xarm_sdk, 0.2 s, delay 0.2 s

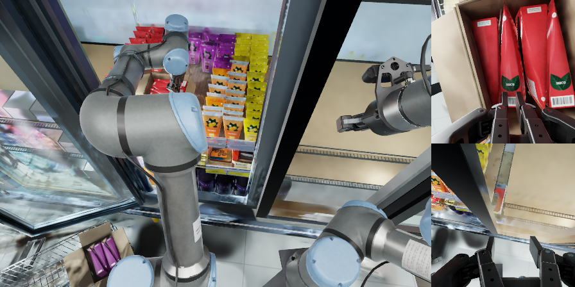R 261 -312 419, 47 -2 -88, -1 -100 2, 48. L 698 149 149, 3 15 -99, 91 -41 -3, 13. Camera -102 40 928, 56 -3 -83, -8 -100 -2
right.set_servo_cartesian([261.3, -312.2, 419.0, 178.9, -28.2, -0.3])
right.set_gripper_position(469)
left.set_servo_cartesian([697.9, 149.3, 149.2, -178.1, -8.3, 65.4])
left.set_gripper_position(122)

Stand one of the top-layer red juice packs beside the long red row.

left.set_servo_cartesian([699.3, 148.9, 142.9, -177.8, -7.6, 65.3])
